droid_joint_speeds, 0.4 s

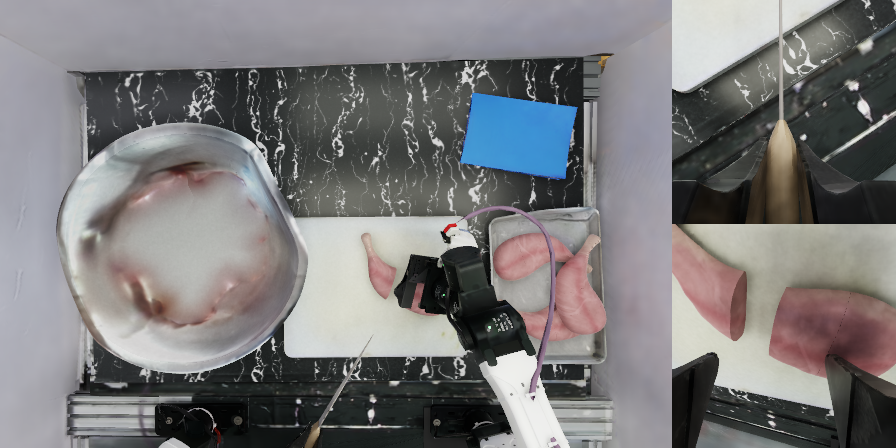R joints 16 98 70 -48 -13 28, 305 -161 76, 16 27 -95, -15 -95 -29, 81. L joints -103 68 46 -45 -47 -62, 40 47 124, 65 -45 -62, -52 -85 8, 20. Camera 455 0 852, -2 1 -100, 0 -100 -1

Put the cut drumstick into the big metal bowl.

[0.20, -0.09, -0.17, 0.42, 0.16, -0.26, 0.05, -0.22, -0.09, -0.05, -0.22, 0.00, -0.22, 1.00]
